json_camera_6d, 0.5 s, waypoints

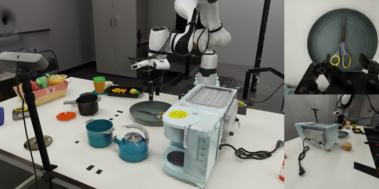R 62 14 1210, -4 93 37, 44 -32 84, 76. Camera 555, 0 -93 -36
{"arm": {"position": [0.062, 0.014, 1.210], "rotation": [-0.899, -0.196, 0.391, 0.435, -0.317, 0.843], "gripper": 0.076}}

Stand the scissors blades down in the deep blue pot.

{"arm": {"position": [0.065, 0.070, 1.242], "rotation": [-0.898, -0.199, 0.393, 0.439, -0.319, 0.840], "gripper": 0.046}}
